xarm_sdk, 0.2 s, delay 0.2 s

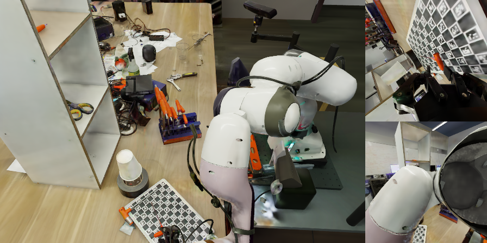R 455 378 52, 49 -71 -51, 10 63 -77, 36. Camera 356 726 943, 7 -71 -70, -100 -9 0
arm.set_servo_cartesian([455.5, 378.1, 52.2, -123.6, 22.3, -159.6])
arm.set_gripper_position(368)

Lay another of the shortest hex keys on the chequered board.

arm.set_servo_cartesian([445.3, 357.6, 131.0, -133.8, 21.5, -167.3])
arm.set_gripper_position(370)
